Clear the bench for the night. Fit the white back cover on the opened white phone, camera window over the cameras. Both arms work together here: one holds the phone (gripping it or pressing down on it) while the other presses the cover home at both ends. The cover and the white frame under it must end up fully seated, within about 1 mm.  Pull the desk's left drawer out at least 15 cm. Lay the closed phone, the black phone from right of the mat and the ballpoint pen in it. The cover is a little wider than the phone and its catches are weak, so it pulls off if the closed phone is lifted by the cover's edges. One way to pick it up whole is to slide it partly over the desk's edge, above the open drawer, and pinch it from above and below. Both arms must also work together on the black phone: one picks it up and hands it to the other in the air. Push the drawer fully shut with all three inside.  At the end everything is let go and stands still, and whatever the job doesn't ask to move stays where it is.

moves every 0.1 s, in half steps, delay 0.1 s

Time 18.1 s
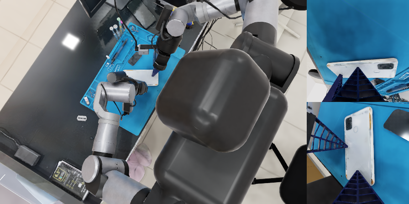C581 R498770328459577451502555584000e579678363 L484770321522593530405514528000e461694233

R505484504 L493466476
R500486500 L492482474503504508500
R500482500 L477492451501504512500
R499478503 L475496437499506513500
R499486503 L488494464501506509500
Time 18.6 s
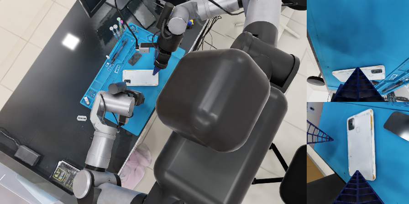C581 R498766329460577451503555584000e580676364 L478767308515595528405506530000e456693222

R501494502 L488494464501506509500
L480494451501506512500e496504450
L475498437500506514500e499504441
L488494464503504508500
L487494466501504509500
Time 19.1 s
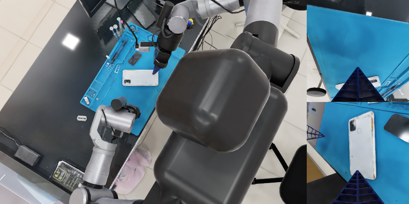C581 R498764329460577451502554584000e580674365 L472767294505597525406496534000e454692210

L480494451501504512500
L476498439499506513500
L488496464501504509500
L488496464501504509500e505498461
L480496448501506512500
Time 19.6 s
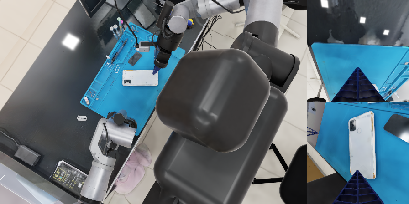C581 R498764329460577451502554584000e580674365 L467768282496597524408487538000e452689199

L474496438500506514500
L487494466501504509500
L491496465502504506500
L478494452501506512500
L475498437500506514500
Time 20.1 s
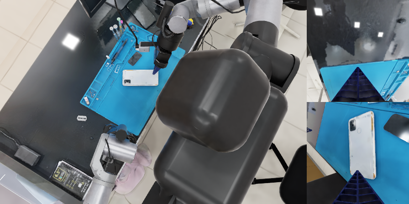C581 R498764329460577451502554584000e580674365 L460768268486596523412478541000e454686187

L490496466501506509500e516492458
R497500499507500500516 L493498461501504509500e520496458
R494500499513500498516 L483496453503504515500
R493498493516498499510 L482500437500504514500
R496498493510498501500 L496498464503504508500
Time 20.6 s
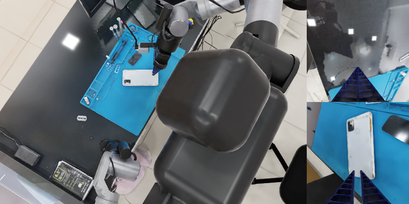C581 R498764329460581457504549587015e580673365 L454768253474594522417467545000e458682174

R497498492510496501516 L509500463504502514500
R497500499518498498516 L517500450507502524500
R494498494516498499509 L527506443503502519500
R493498493516496499517 L540508452506500520500
R493500493519498497516 L551506457512498526500e591524449
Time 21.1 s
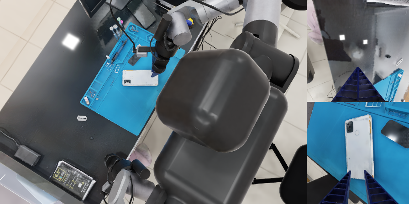C581 R497764329461586468504536593034e578672366 L455769240457587525426450545000e467680163

R493498490516498499509 L556510465507496514500e578520462
R493498490516496499517 L552518470507494517514
R493498493522498497516 L550518474513496530506
R493496490513498498509 L548524475507498514500
R495498489512496499517 L535538491506498516500
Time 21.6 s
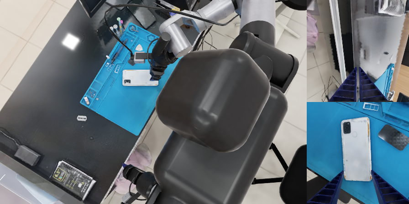C581 R495764328464592483504520598061e574676365 L466772231438572530438431537005e488687156

R493500497521498498516 L524542511510496527507
R492498488513498498508 L532544501504498517507
R493498490509498499517 L513534506503498512516
R496500498509498499516 L504530517505498511513
R496500493507498500509 L505530518504500509507
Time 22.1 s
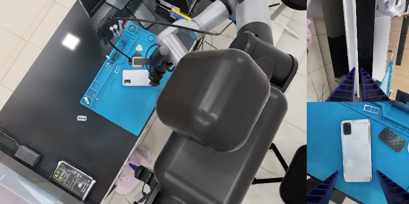C581 R494764328465594494503507600088e570680364 L472781231426559532450420532017e500697161

R496500498507500500500 L501524516504500509500e527524526
R497500495 L502520513503498508500e524520522
R498500497503498501500 L501516509
R499500498 L498512508502500503500
R498500497503498501500 L498508511503500505500
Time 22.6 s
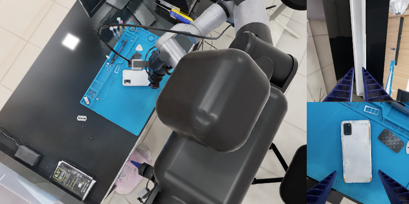C581 R494764328465594498503503600093e568682363 L473786234422554532455416530020e506702167

R496500498504500499500 L499510510
R498498497 L501510512502500503500
R499498498503498501500 L499508513
L499504510
L497500507
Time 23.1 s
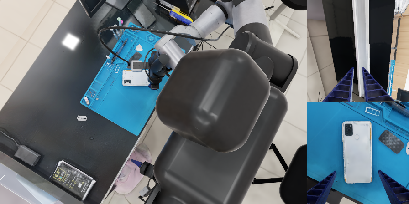C581 R494764327465594500502501600093e567683362 L473789234420551532458414530020e507705170

L498500508
L498500508
L498498508
L499498506
L498500504
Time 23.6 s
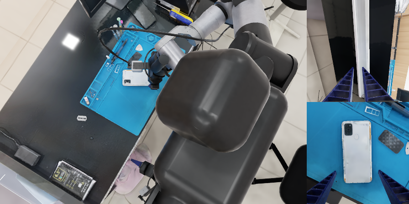C581 R494764327465594500502500600093e567683362 L473789235420551532458414529020e507705171

hold
hold
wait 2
R486514500 L491510516501498502495
R474528500 L483522533501498502495
R483532504 L479516533
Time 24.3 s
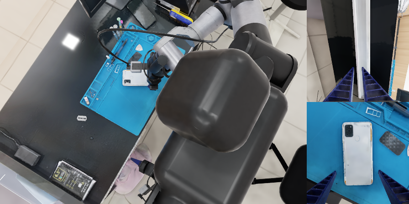C581 R492766327465594500502501600093e566684362 L472790238420550532458414528018e507706172

R496530505 L478508517
R502524503 L487508506
R503518501 L492508506
R503510501502500499494 L493506504500502500484
R503504501501500497494 L492506506500502500483
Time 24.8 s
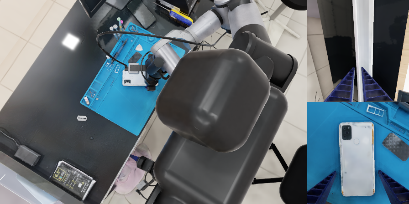C581 R490771327465594501502500600092e564687360 L470792240419550532458414528014e507708176

R503502501499500498488 L497504502499500498489
R499502503500500500488 L498504501499500498489
R501502504500500500488 L497504502499500498489
R502502503500500500488 L497504502
R501500502500502500488 L497504502
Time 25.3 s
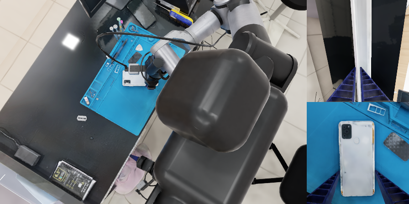C581 R490771327466594500502500600077e564687359 L470792241419550532458414528011e507708176

R501500502500502500494 L497504502
R501500502500500500494 L497504502
R493500471500510500494 L503504498
R484500443500522500504 L510504493
R487500444497514499500 L512504492
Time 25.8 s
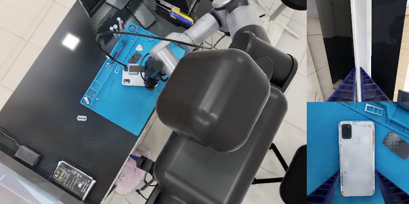C581 R489771325466594504509499600077e562690357 L470792241419549532458414528011e507708175

R487502448497508499500 L520504487
R482502440500512500500 L531504482
R479502425498512501500 L534504480
R476502427498496501500 L536504478
R472502429499482498500 L539504476
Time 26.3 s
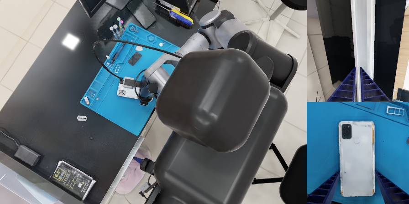C581 R484771310466594507519500598077e554700347 L474792238419549532458413528011e509707175

R475502437499480498500 L538504477
R475502437499476498500 L538504477
R473502434500470500500e462510468 L541504475
R479500447498476501500e472508473 L536504478
R480500448497478499500 L536504478
